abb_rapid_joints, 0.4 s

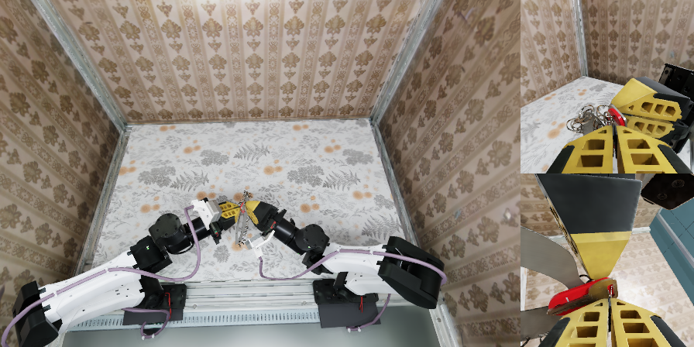R joints 57 68 15 72 3 -90, 184 -12 282, 53 79 31, -16 -27 95, 1. L joints -59 45 27 17 4 0, 173 25 280, 49 -87 -3, -87 -49 1, 2. Camera -148 -39 973, 53 -1 -85, -3 -100 -1
T_ROB_R: MoveAbsJ [57.5,68.3,14.5,72.4,3.1,-89.9], vmax, fine, tool0;
T_ROB_R: g_MoveTo 1.4;
T_ROB_L: MoveAbsJ [-59.2,45.5,26.8,17.2,4.1,0.3], vmax, fine, tool0;
T_ROB_L: g_MoveTo 1.8;

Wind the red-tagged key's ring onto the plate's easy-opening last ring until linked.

T_ROB_R: MoveAbsJ [57.4,68.3,14.5,72.4,3.2,-89.9], vmax, fine, tool0;
T_ROB_R: g_MoveTo 0.0;
T_ROB_L: MoveAbsJ [-59.4,44.4,26.1,16.6,3.9,0.3], vmax, fine, tool0;
T_ROB_L: g_MoveTo 16.8;
